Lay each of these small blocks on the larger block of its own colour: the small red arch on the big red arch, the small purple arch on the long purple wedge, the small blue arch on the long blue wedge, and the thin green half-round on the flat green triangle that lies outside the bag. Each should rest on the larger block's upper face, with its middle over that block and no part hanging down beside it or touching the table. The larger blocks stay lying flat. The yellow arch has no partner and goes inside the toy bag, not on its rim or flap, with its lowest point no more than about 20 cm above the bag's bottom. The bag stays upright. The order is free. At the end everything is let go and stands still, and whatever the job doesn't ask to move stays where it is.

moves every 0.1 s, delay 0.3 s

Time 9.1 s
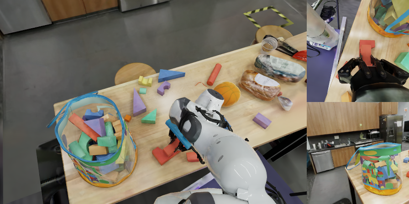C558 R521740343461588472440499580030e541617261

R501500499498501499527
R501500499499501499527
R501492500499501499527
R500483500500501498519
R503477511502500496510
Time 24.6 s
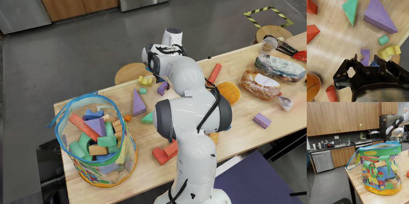C558 R511747431490598485422501563066e527635330

R496504496
R496501496
R496501496
R496501496
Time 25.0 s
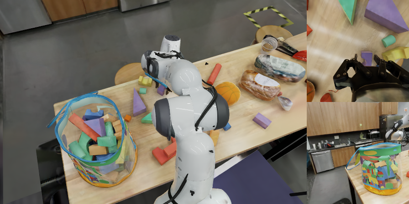C558 R511753430490598485422502563066e526637332

R497500496
R498498496
R500497496
R500496497
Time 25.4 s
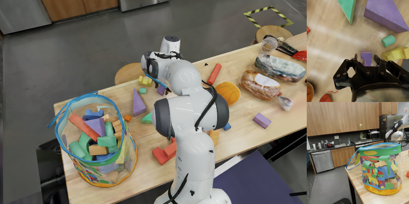C558 R510754430490598486422501563066e526637332

R501497498
hold
hold
hold
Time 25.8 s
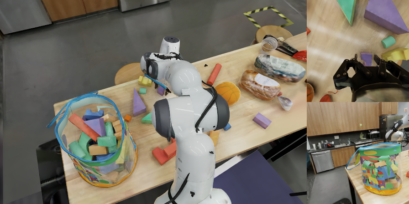C558 R510753429489598486422500563066e526636331

hold
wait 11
R500501501500500500460
R500501501500500500460
R500500501500500500460
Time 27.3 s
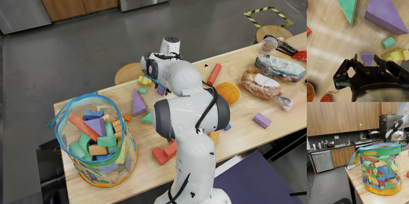C558 R510753429489598486422500563066e526636330

R500500501500500500460
R500499501500500500460
R500499501500500500467
R500490501500500500468
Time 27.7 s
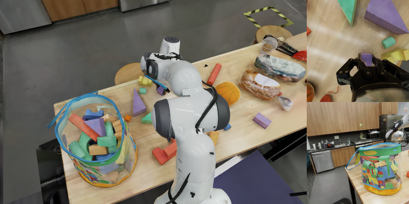C558 R510753429489598486422500563038e526636331

R500482501500500500468
R499464498500498500468
R497448492499496500490
R488442478499487499490
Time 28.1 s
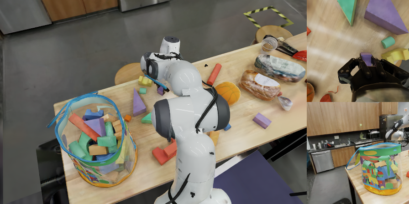C558 R509752430489599487422500563031e526635330

R479443466500480499490
R466451454500469497490
R459458445500462496490
R455467440500457496490
